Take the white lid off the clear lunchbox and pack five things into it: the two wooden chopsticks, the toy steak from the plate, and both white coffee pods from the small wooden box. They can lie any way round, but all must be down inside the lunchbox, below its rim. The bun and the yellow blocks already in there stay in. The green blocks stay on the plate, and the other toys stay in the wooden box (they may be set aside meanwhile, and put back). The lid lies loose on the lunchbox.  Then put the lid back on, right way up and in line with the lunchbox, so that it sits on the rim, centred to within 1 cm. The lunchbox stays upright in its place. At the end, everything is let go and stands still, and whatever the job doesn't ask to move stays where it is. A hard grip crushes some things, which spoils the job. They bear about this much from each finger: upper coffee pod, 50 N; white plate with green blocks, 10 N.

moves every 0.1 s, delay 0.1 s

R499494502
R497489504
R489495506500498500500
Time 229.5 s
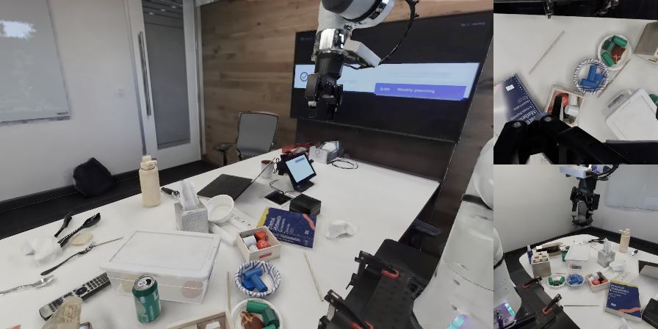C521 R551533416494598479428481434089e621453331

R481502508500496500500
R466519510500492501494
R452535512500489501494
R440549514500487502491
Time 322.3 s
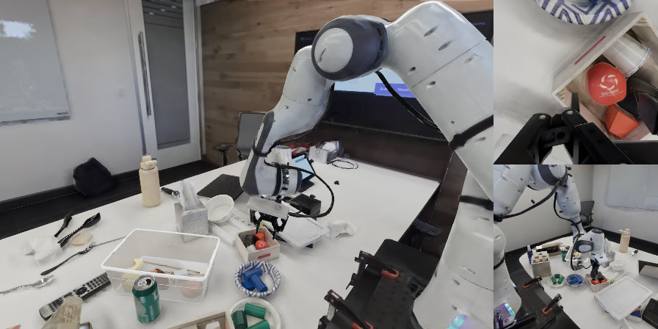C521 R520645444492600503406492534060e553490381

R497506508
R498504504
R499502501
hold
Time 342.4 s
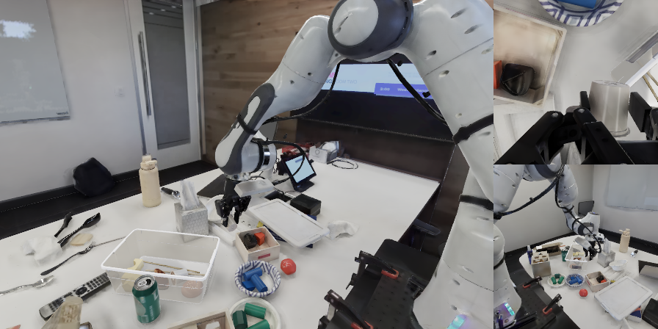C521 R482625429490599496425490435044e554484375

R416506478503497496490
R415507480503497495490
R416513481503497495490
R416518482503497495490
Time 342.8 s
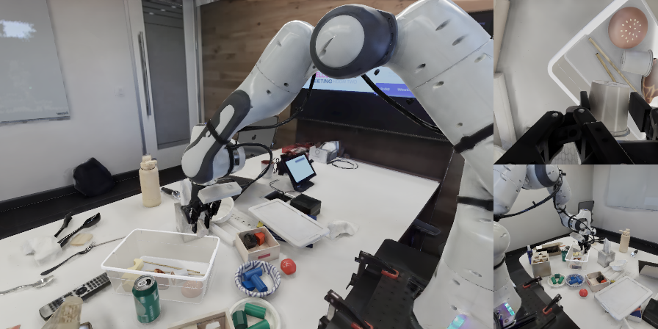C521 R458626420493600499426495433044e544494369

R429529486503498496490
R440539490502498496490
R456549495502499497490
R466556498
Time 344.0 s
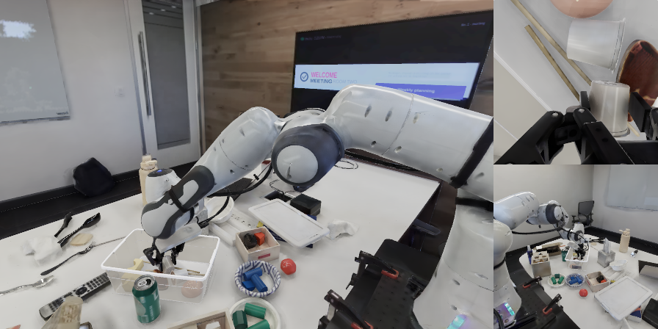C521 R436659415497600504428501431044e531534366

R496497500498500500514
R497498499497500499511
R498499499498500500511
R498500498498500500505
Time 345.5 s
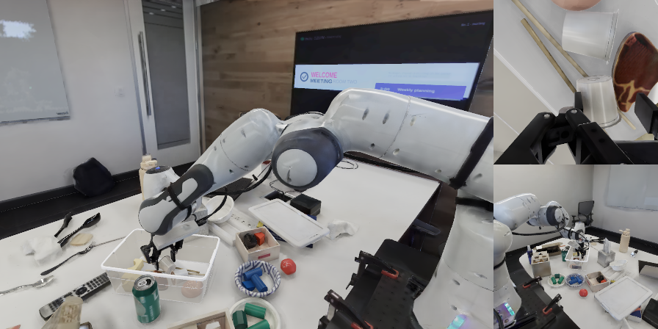C521 R434656415497600503427499431055e531533367

R528443499499497499500
R539444498499496499500
R560453498499491498500
R577462497500487498500
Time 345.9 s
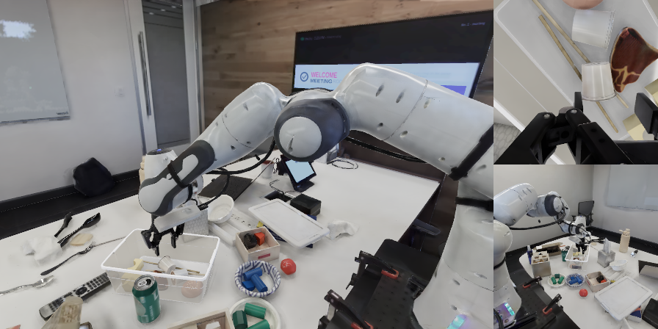C521 R438641418497600502430499429055e533518368

R594474497500484498507
R604481495500482499507
R610485493500482499509
R612486492500481499500
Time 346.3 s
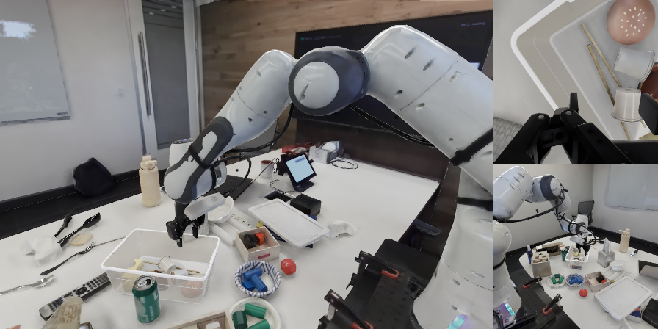C521 R461638421498600501441500419062e540501370

R612485492500481499506
R609484492500481499500
R607483492501481500505
R605483493501481500500
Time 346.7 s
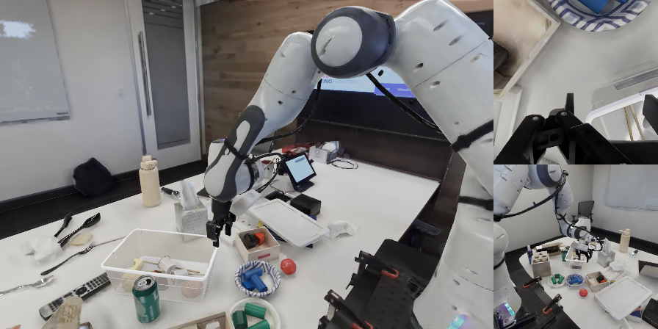C521 R490637423500600500456500410069e551487374

R604483493501481500505
R603483493501481501500
R596486493502481501506
R590489493502482501500
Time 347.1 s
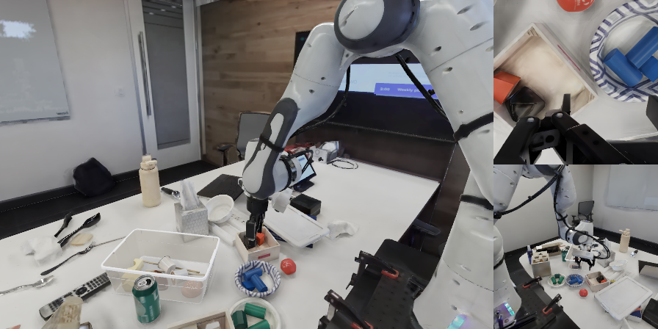C521 R518636425501600499473499404074e563479378

R571496491502484501500
R554502490502487501500
R537514490502491501500
R527524490502494501500
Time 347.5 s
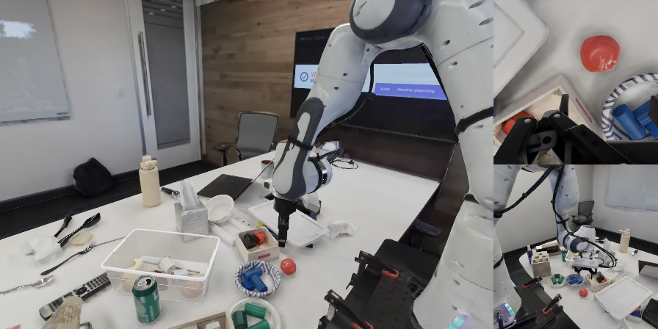C521 R537638425501600499485499401078e570477383

R517529492502496501500
R512531493501497501500
R507522495
R503511498502498502500
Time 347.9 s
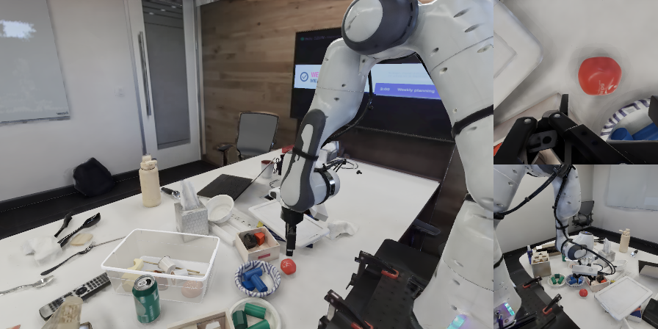C521 R541647423502600499486499401078e569481386

R501503501502498502500
R501498501502498502500
R502496500
R503497499
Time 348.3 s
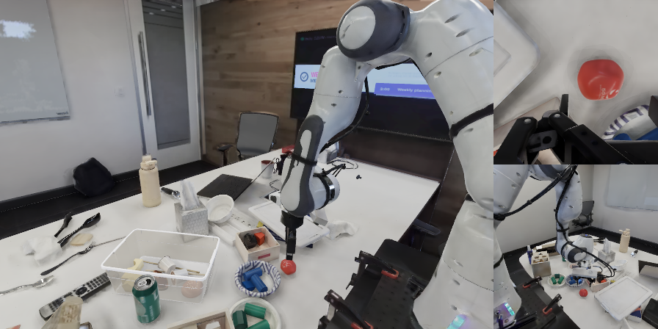C521 R540648423501600499487499401078e569483388

R504497498
R504497497
R503497496
R502497497
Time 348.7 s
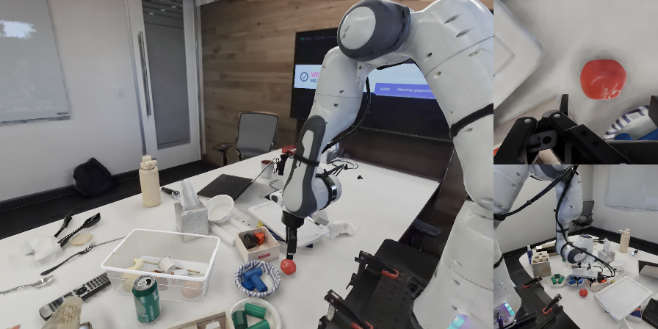C521 R541648423500600500488500401078e569483388

R501497498
R500497499
R500497500
R500497500
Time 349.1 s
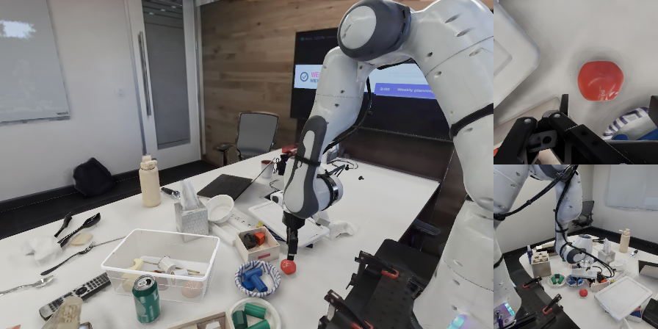C521 R541648423500600501488500401078e569482388

hold
hold
hold
hold
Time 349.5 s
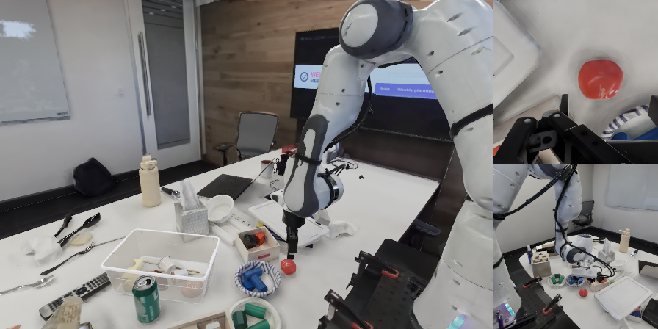C521 R541647423499600501488501401078e569483388

hold
R501511500
R502522500
R502534500
R501544502
R499544505
R497541507
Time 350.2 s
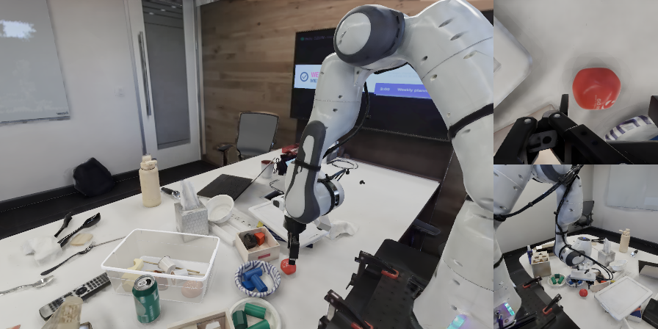C521 R542654421500600499488499401078e568487391

R497530508
R496520509
R497513509
R497510508
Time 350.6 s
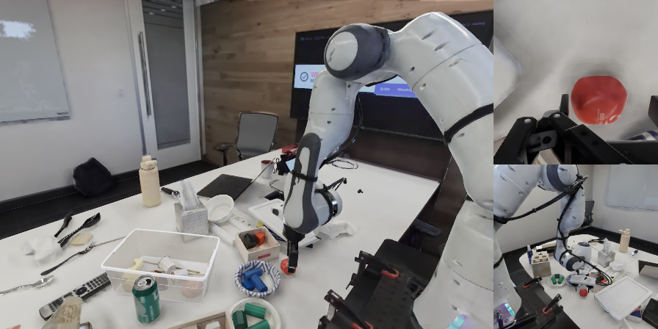C521 R542659421500600499488499401078e565492394

R498509507
R498509506
R499508505501500500460
R500507504501500500460
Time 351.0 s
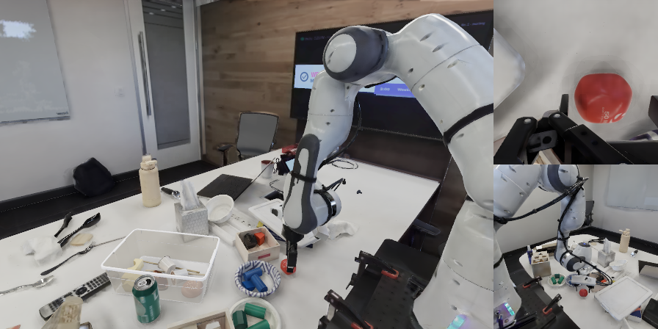C521 R541660422500600500488500401075e565493394

R500504503501500500460
R500501501500500500460
R500499500500500500460
R500498500500500500460
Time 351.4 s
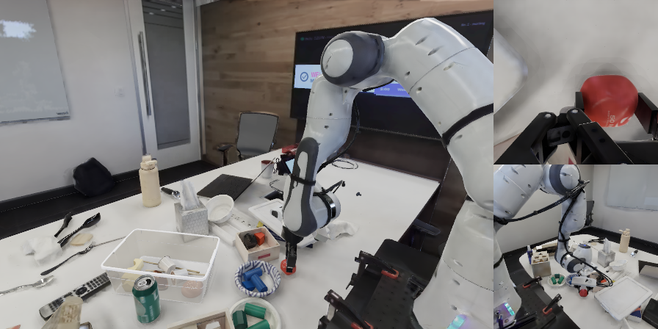C521 R541662423500600501488500401053e565495395

R500498500500500499460
R500498499500500499460
hold
R500498499
R500498499
R500498499
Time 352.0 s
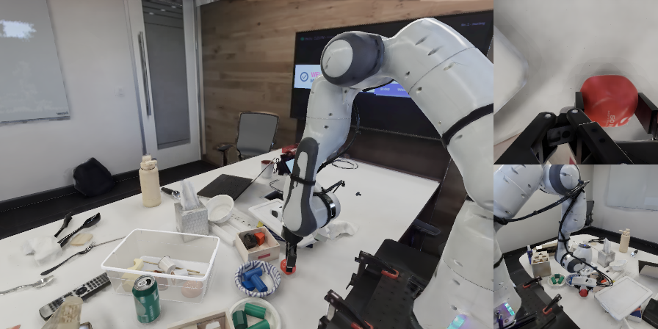C521 R541662423500600501489501401053e564495395

R500498499
R500498499
R500498499
R500498499
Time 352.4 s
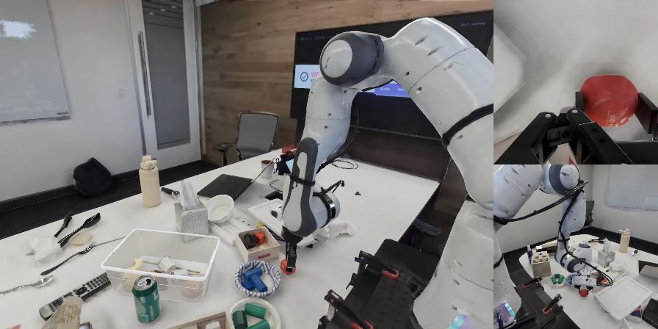C521 R541662423500600501489501401053e564495394

hold
hold
hold
hold
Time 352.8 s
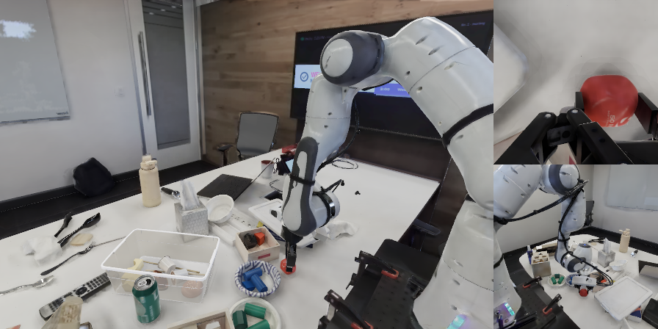C521 R541661423501600501489501401053e564494394

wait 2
R500491499
R500482499
R499465500
R499451500
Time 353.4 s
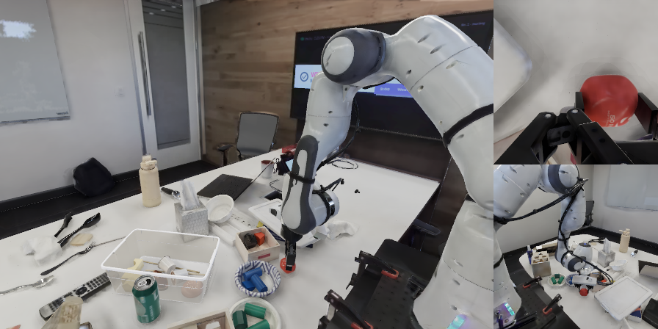C521 R541659424501600501488501401053e565491392

R496450502500503501490
R493454502500505501490
R488465505500517500490
R484475507500528500490
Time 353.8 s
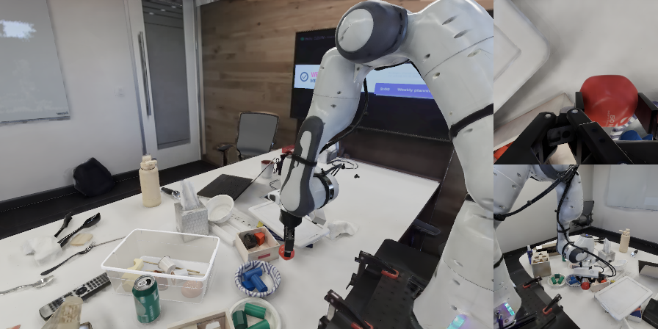C521 R539645426500600501482501402053e568482387

R477484512500536500490
R472490518500539500490
R468495524500541500490
R467498528500542500490
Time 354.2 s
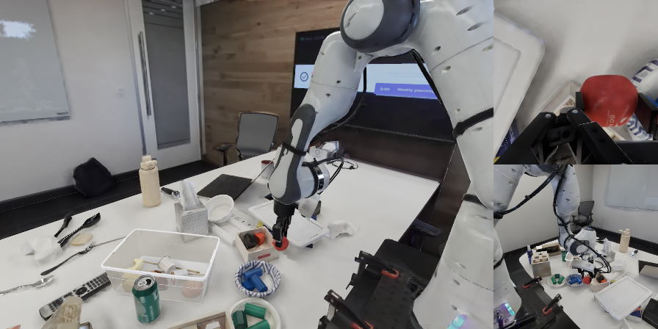C521 R531640429501600501447501415053e566479382

R468504529500543500490
R470511529500543500490
R475521526500537499490
R479529523500531499490
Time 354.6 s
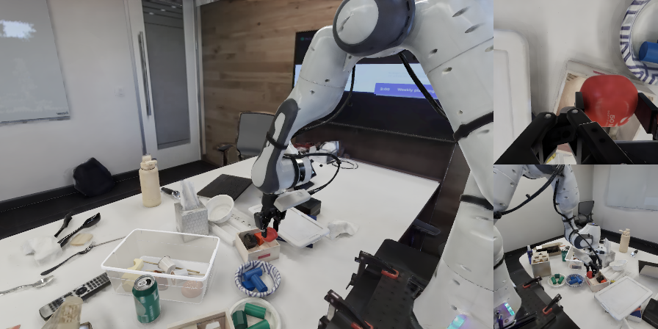C521 R522637436500600500416500445053e560482379

R485539520500519499490
R490546517501511499490
R495551513501505499490
R498553511
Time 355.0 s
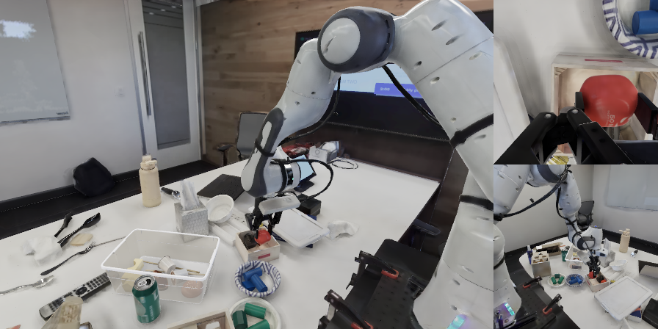C521 R518645439502600499409501459053e555489381

R497550510
R497546509
R497535508
R498525508
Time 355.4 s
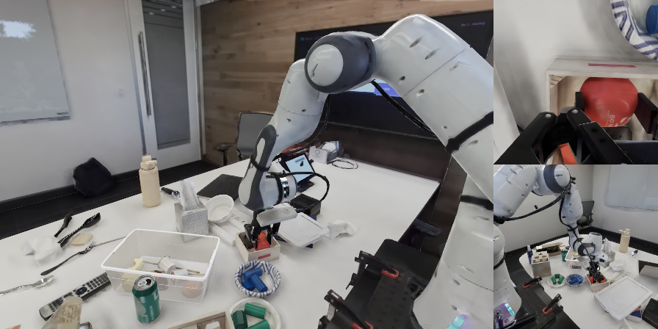C521 R518656439504600499409503459053e551497384

R498517508
R498512508501501503490
R499509506
R501507504
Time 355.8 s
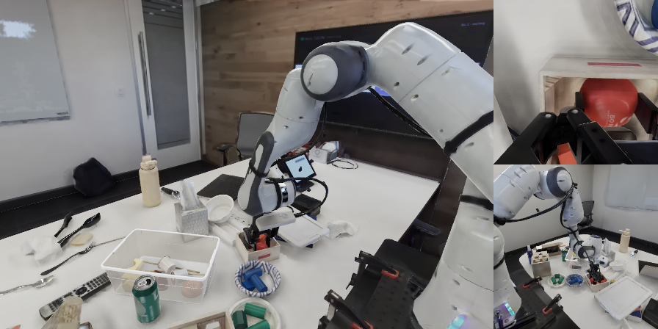C521 R517659441502600500408502461053e550500385

R501504501500499500514
R500501500500499500511
R499499499500499500511
R499498498500499500505
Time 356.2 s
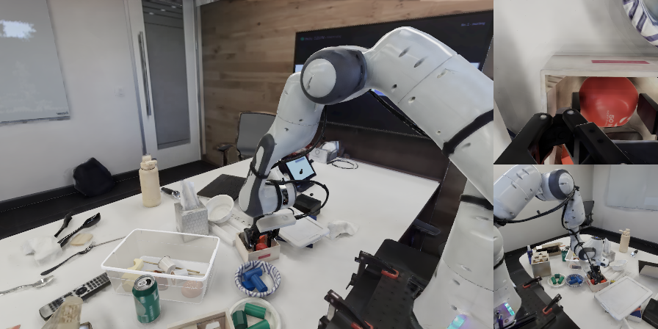C521 R517660441501600500408501461064e551502387

R500499498
R501499499
R501499499
R501499499
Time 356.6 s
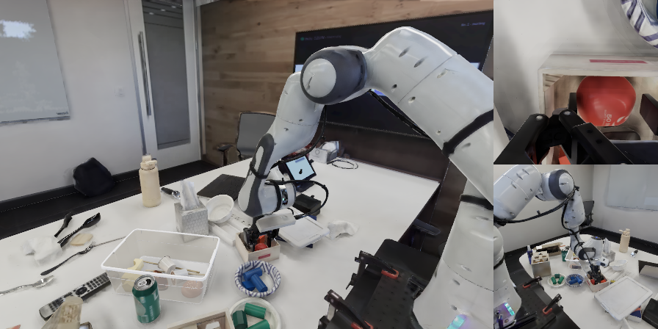C521 R517660441501600500408501460064e551502387

R501499499
R501499499
R501499499
R501499499
R502499499
R502499499
R502499499
R502499500
R502499500
R502498500
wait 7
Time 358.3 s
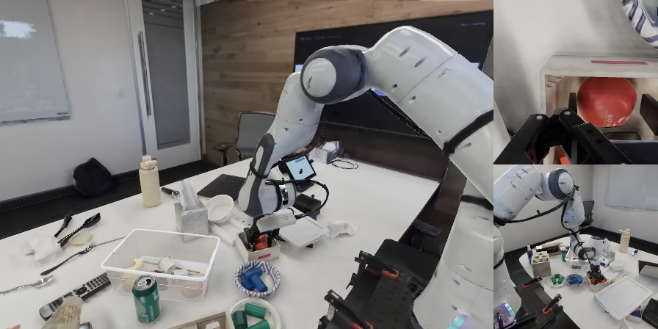C521 R518660441501600500408501460064e551501386

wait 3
R499492500
R499484500
R501467500
R502453500
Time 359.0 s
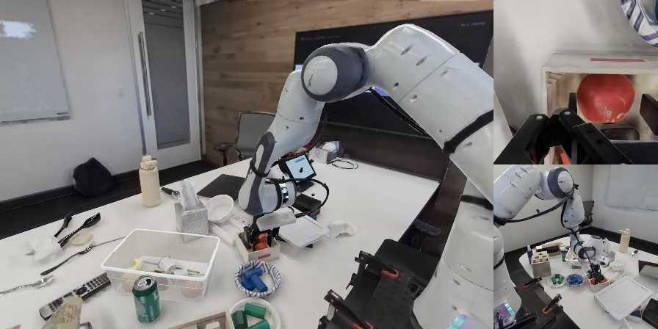C521 R517657442501600501408501460064e552498385

R509449502
R515451505498499500500
R529462513497497501500
R542473521496495502500
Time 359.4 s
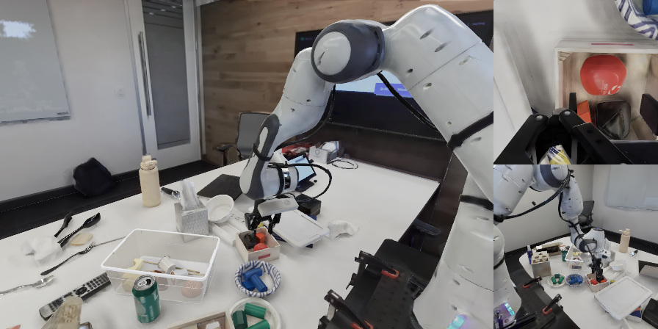C521 R519643445500600502408501460064e556490383

R556484533496493504494
R565490542495492505494
R567493546495491506492
R566494547495491507500
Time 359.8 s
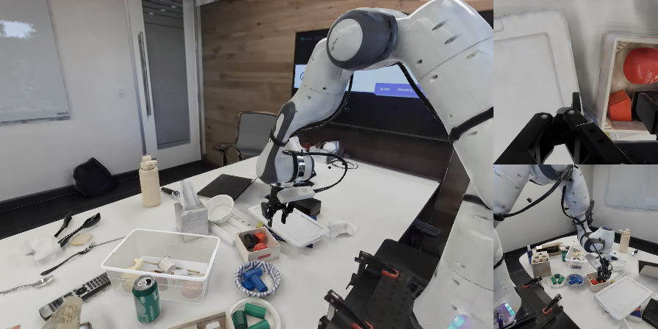C521 R538639456497600500411497455057e567485389

R561493548495491508494
R557493550496491508500
R555494552496491508495
R555495554496491508500
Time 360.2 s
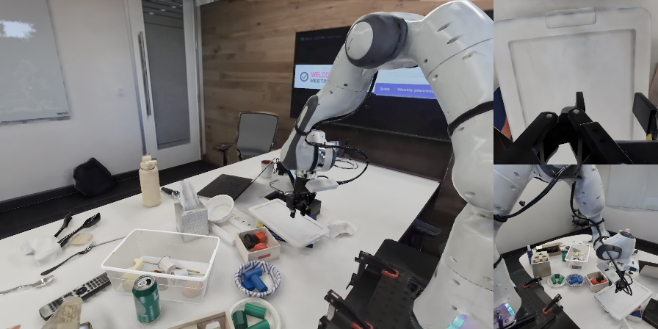C521 R559636469491600496415490448051e582485397

R550499551497492508500
R546503549497492507500
R533514539497493506500
R522522531498494505500
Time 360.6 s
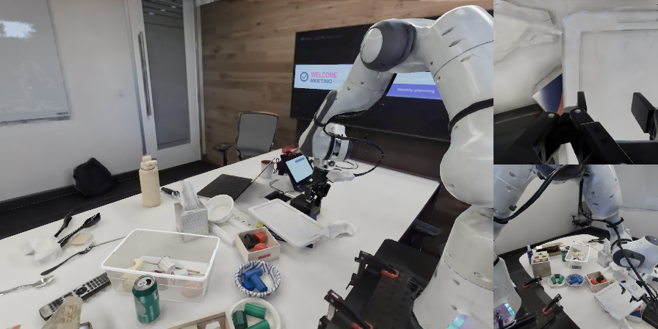C521 R576633481485599493419484443049e592487403

R508529522498496503500
R500533515498497502500
R496527511
R496519510
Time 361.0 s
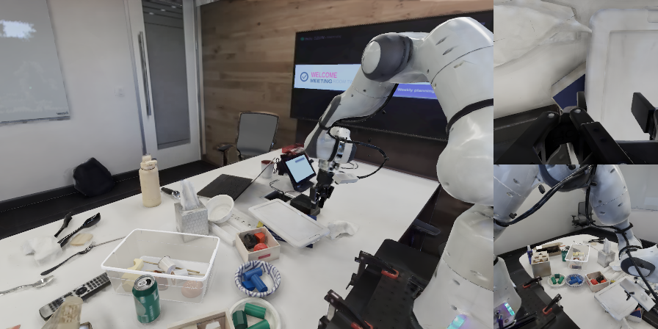C521 R578640484484598491421482441049e595493407

R498511510
R500507511
R501505509
R502504506
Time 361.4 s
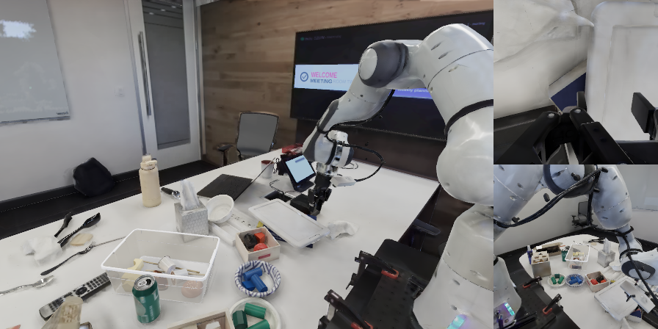C521 R577642486483598491422481441049e596496408

R502503503
hold
hold
R499499498
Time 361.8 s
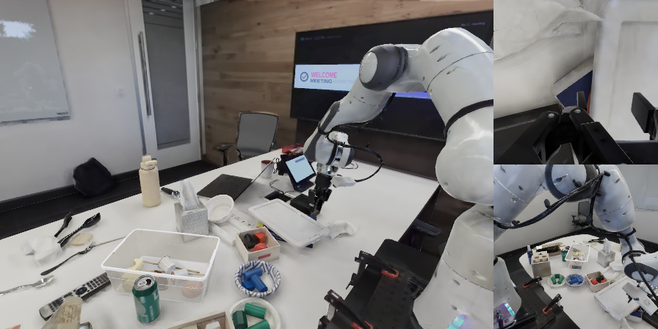C521 R578643487483598490422480440049e597497409

R499498498
R500498498
R500498498
R501498498
R501498498
R501498498
R501498498
R501498498
R501498498
R500498498
R501498498
R501499498
hold
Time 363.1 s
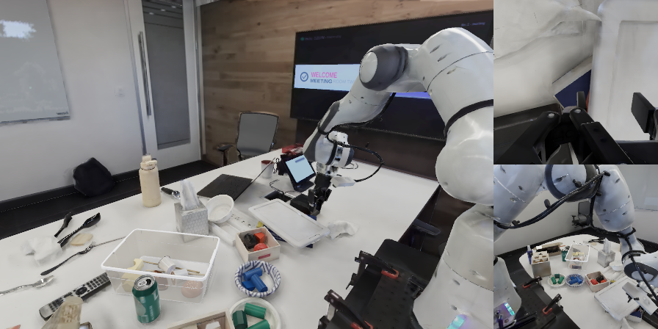C521 R578643487483598490422480440049e597497409

hold
hold
hold
hold
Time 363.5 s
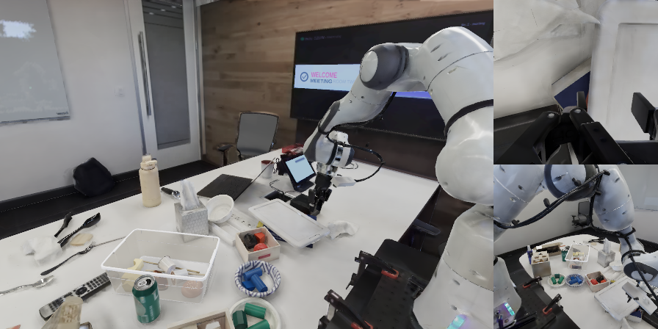C521 R578643486483598490422480440049e597497409

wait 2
R500509498501502500500
R501518495
R500525495
R498530497
R495530501
R493528503
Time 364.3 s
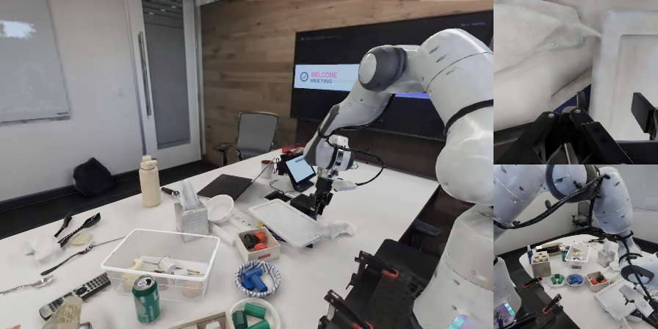C521 R579648483484598489422481441049e596499410

R492525505
R492523508502502502500
R492518510502502502500
R493513511502502502500
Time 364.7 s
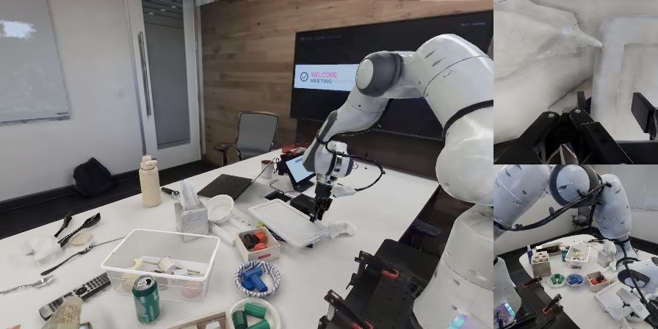C521 R579653482485598489422481441049e596501411

R493510511502502502500
R493509511502502502500
R494508510502502502500
R494509510502502502500
